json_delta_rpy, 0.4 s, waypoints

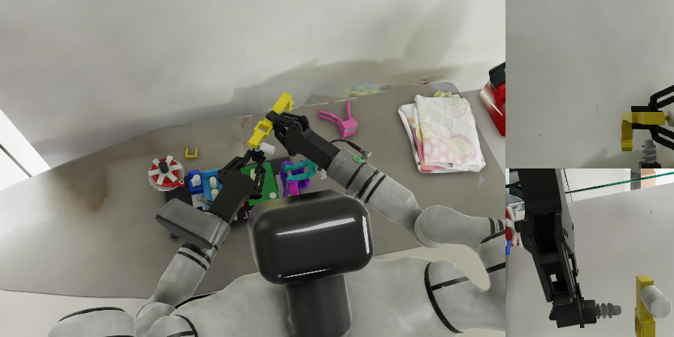R 373 -40 223, 79 62 -3, 11 -9 99, 10. L 326 4 171, 77 -64 0, -64 -77 0, 22. Camera -61 85 870, 47 -9 -88, -20 -98 0

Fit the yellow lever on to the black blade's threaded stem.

{"right": {"position": {"x": -1.3, "y": 1.2, "z": -3.9}, "rotation": {"roll": 0.0, "pitch": 0.2, "yaw": 0.0}, "grip": 0.00}, "left": {"position": {"x": 0.0, "y": -0.1, "z": -0.1}, "rotation": {"roll": -0.1, "pitch": -0.1, "yaw": 0.0}, "grip": 0.00}}
